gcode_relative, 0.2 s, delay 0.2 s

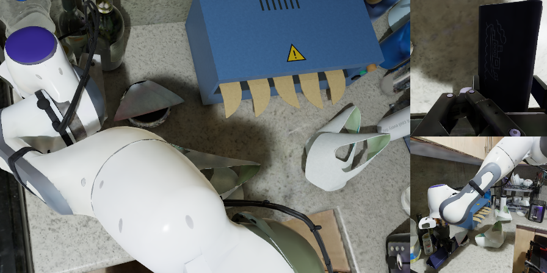R 583 330 88, 0 2 -100, -99 -12 0, 63. Camera 301 203 953, 27 -23 -94, -6 -97 22

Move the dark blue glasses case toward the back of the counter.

G91 G1 X-0.3 Y0.1 Z-13.6 A0.0 B0.1 C-0.4 S22.7
